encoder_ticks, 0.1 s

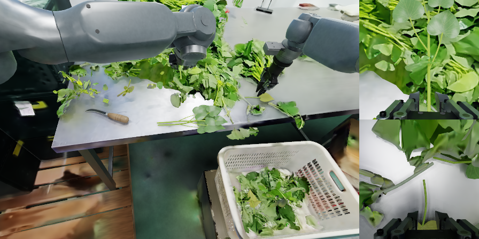R joints -140 -58 83 36 35 -1 -72, 670 -394 36, 10 4 -99, 99 -9 10, 26. L joints 137 75 -108 -81 -148 15 -68, 672 -26 157, 63 0 -78, -1 -100 0, 24. Camera 105 41 556, 62 -10 -78, -7 -100 7
453,1392,2993,2454,2449,2039,1230,26,3605,2906,815,1127,364,2214,1273,24

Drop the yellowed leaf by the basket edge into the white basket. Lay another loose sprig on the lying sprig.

444,1391,2993,2453,2450,2039,1236,26,3611,2910,817,1135,370,2215,1281,25
